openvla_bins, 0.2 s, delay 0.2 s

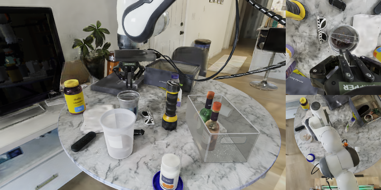R -60 -43 712, -5 84 53, -99 5 -16, 14. Camera 444, 0 -89 -45

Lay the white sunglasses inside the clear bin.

139 122 132 125 153 146 42
